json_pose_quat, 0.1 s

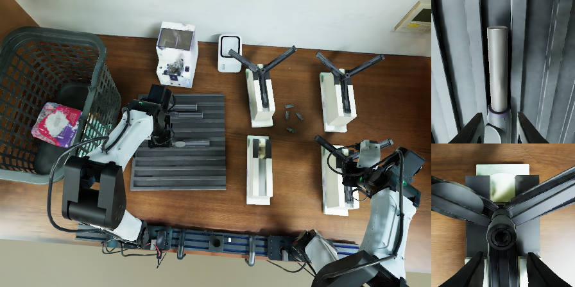R 244 -381 119, 43 -3 -90, -4 -100 1, 31. L 315 205 67, 7 -1 -100, 99 9 6, 24. Camera 51 20 897, 30 2 -95, 7 -100 1
{"right": {"position": [0.244, -0.381, 0.119], "rotation": [0.009, 0.976, -0.020, 0.219], "gripper": 0.031}, "left": {"position": [0.315, 0.205, 0.067], "rotation": [0.026, 0.675, 0.737, 0.019], "gripper": 0.024}}

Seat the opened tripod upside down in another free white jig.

{"right": {"position": [0.242, -0.379, 0.125], "rotation": [0.014, 0.974, -0.020, 0.226], "gripper": 0.032}}
